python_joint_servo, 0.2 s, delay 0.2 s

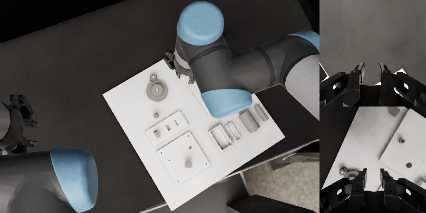R joints -178 -75 112 -126 -90 50, 518 -98 102, 0 0 -100, -74 -67 0, 25. L joints -193 -93 111 -108 -90 -81, 469 280 224, 0 0 -100, 93 -37 0, 28. Camera 317 44 833, 19 -7 -98, -32 -95 0
right.servo_j([-3.107, -1.314, 1.950, -2.202, -1.577, 0.877])
right.gripper.move(0.025)
left.servo_j([-3.364, -1.617, 1.939, -1.888, -1.576, -1.409])
left.gripper.move(0.028)

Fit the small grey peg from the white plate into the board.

right.servo_j([-3.138, -1.346, 1.956, -2.179, -1.576, 1.063])
right.gripper.move(0.026)
